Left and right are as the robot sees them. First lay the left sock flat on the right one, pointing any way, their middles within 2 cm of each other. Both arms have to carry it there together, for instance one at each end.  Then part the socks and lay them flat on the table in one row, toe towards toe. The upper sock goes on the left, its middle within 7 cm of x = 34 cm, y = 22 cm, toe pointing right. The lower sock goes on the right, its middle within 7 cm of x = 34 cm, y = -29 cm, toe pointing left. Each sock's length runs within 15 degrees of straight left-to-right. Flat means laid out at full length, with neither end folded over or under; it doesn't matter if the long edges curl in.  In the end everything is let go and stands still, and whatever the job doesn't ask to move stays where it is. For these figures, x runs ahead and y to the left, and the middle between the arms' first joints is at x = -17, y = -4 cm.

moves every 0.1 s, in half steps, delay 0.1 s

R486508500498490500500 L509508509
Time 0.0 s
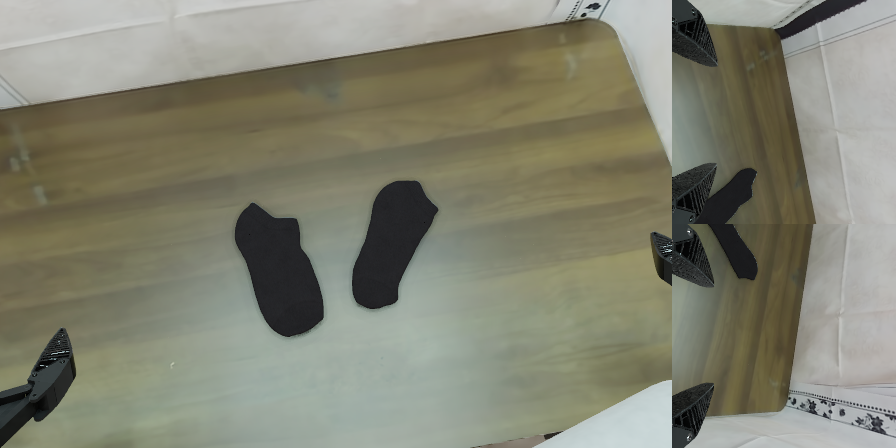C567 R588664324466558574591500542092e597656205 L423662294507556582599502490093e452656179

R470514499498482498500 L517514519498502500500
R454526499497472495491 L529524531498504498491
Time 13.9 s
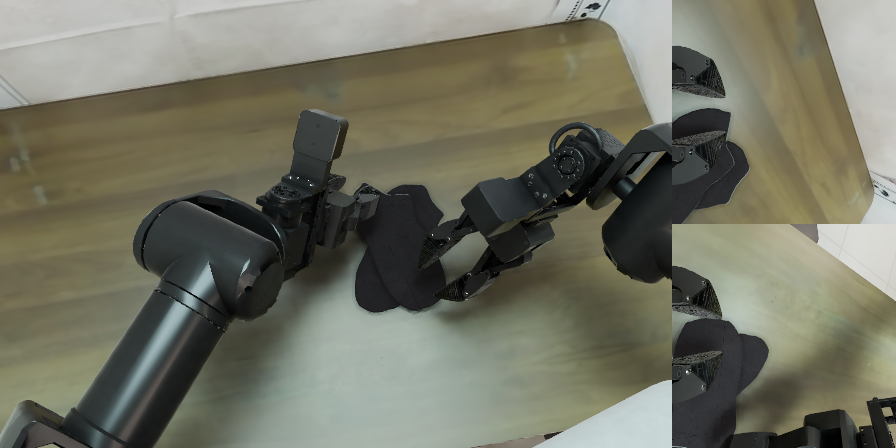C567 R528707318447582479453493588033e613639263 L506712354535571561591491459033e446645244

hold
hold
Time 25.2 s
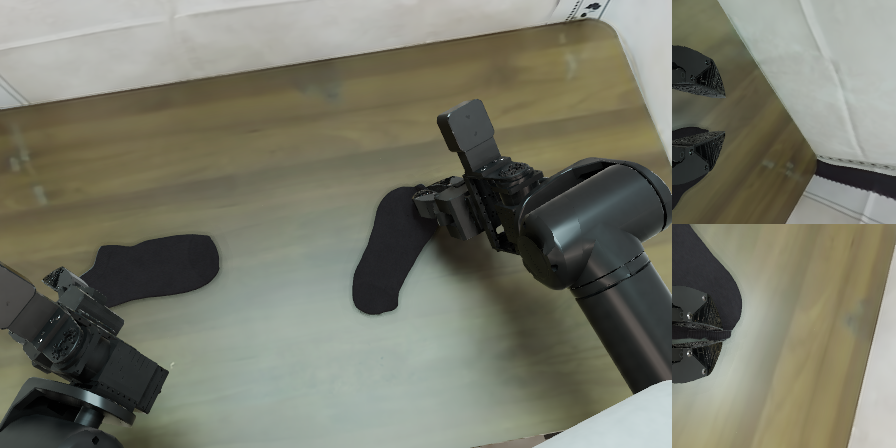C567 R530720355470582549585500552009e586653254 L409696309439563548555491583033e441656193

R504502499
R504502499
R504502499
R516480501500504500491
R526456500500510500491
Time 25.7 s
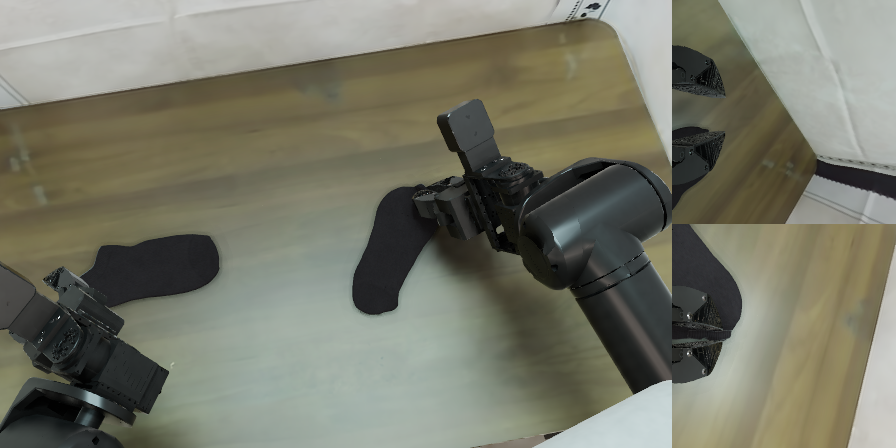C567 R530720355470582549585500552009e586653254 L410696309439563548555491583033e441656193

R551440510502522500491
R563434514502532500491
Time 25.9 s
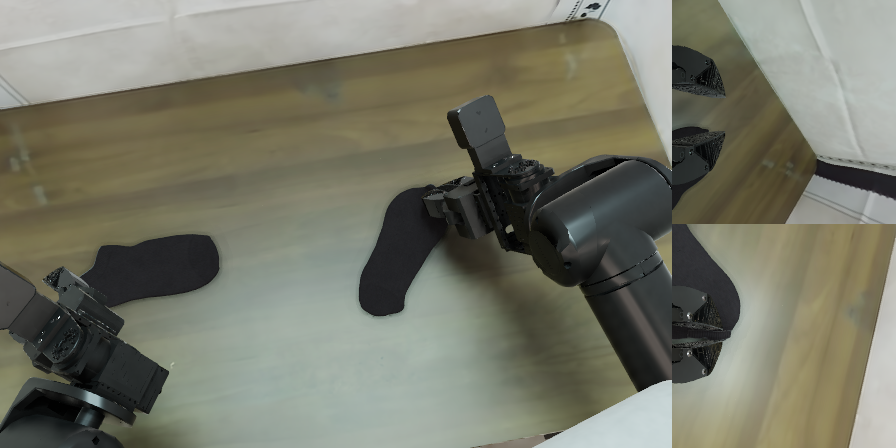C567 R534716354473583550588500548009e586654253 L410696309439563548555491583033e441656193

R569456509502536502491
R565474509504538503491e490510476
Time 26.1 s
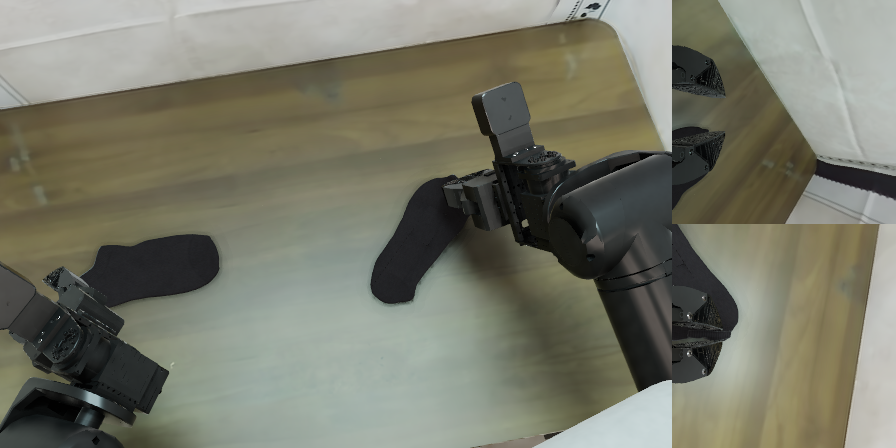C567 R541711355480583553593499537009e584654251 L410696309439563548555491583033e441656193

R569492501502538500491e492510476
R569492501502536500491
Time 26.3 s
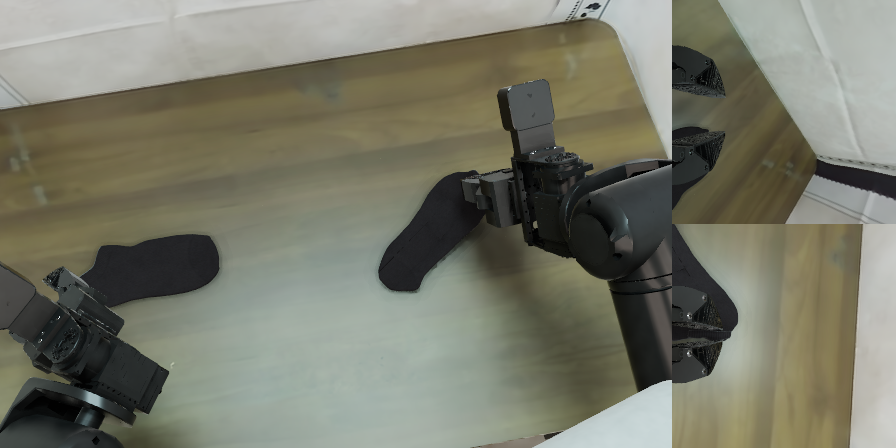C567 R550710355489582556598499521009e582656248 L410696309439563548555491583033e441656193

R563490500502536502491
R563490498502538502491
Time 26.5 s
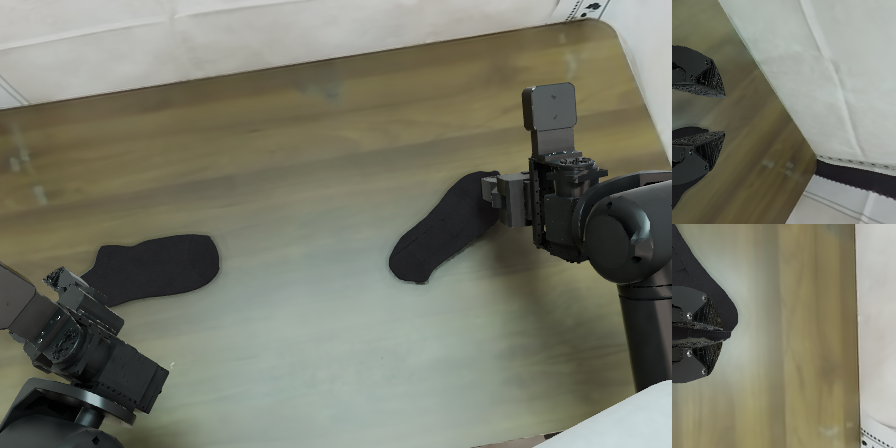C567 R555709355494582556599499511009e580657246 L410696309439563548555491583033e441656193

R563492496502538502491
R563494496502536502491
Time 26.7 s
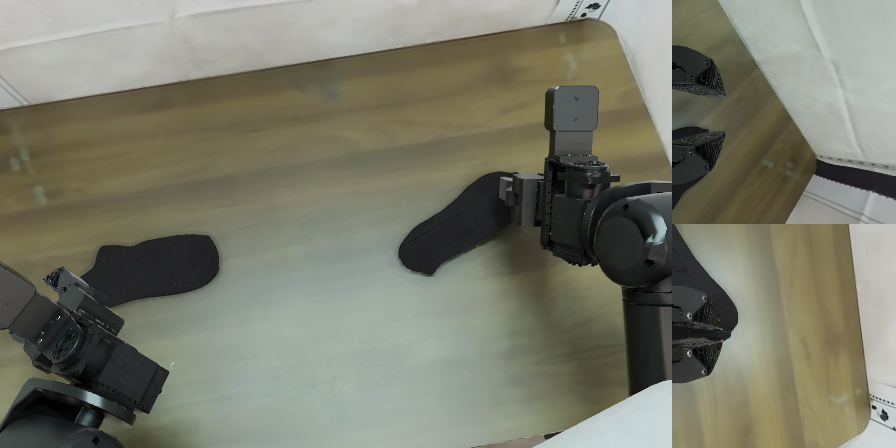C567 R562709354502582557600499498009e577657244 L410696309439563548555491583033e441656193

R567506497502536500491
R561514496500534500491
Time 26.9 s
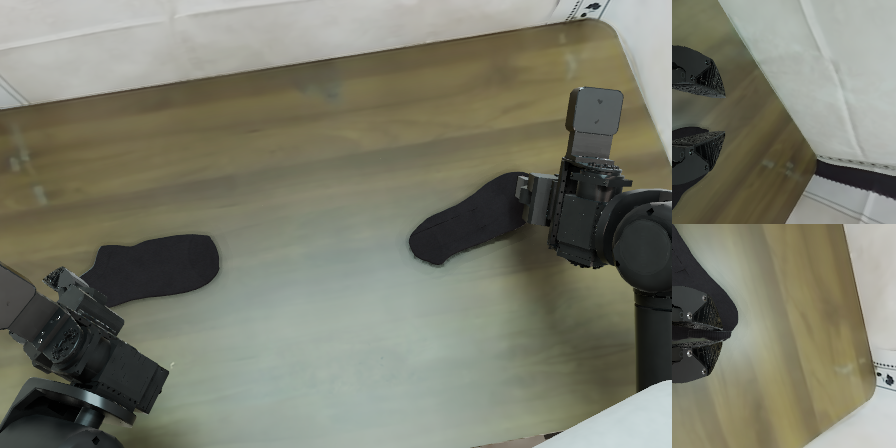C567 R570710354511582556598500481009e577658242 L410696309439563548555491583033e441656193

R539514494500522500491
R526512500502510500491
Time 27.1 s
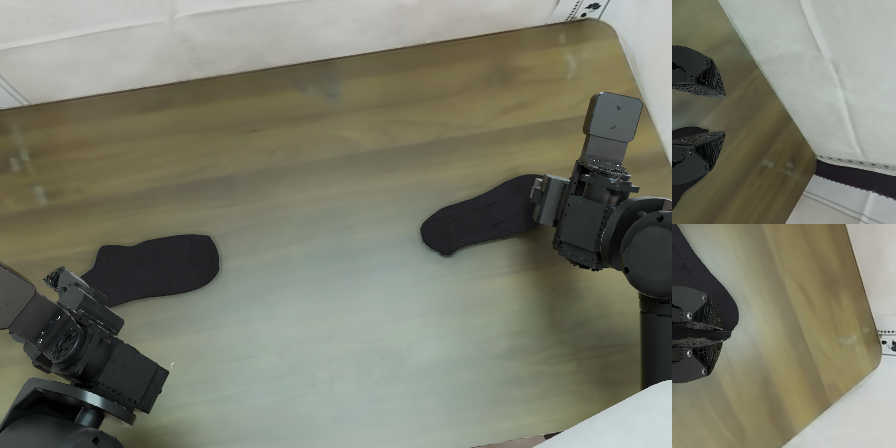C567 R574712353515582555597499474009e578658241 L410696309439563548555491583033e441656193

R524516504500506500491e538500500
R528516504500506500491e546498503
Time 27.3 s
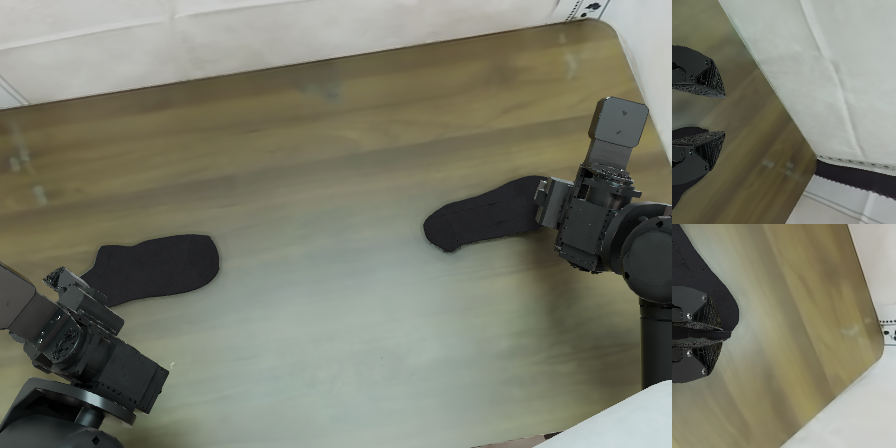C567 R576713353516582554596500471009e579658240 L410696309439563548555491583033e441656193

R525512506500504498491
R514510502500504498491
